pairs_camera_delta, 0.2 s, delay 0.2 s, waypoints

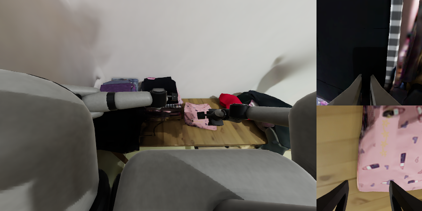R 347 108 607, 2 48 88, 8 -88 47, 48. L 2 -41 590, 1 9 100, -1 100 -9, 9. Base. Camera 624, 0 -70 -71

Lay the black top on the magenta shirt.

R: position x=+1 y=+0 z=+0 rotation rx=+0.6 ry=-0.2 rz=+0.0 grip=+1 | L: position x=-2 y=+6 z=+4 rotation rx=-0.4 ry=-0.1 rz=-0.1 grip=-9 | base forward=+0 left=+0 turn_left=+0.0
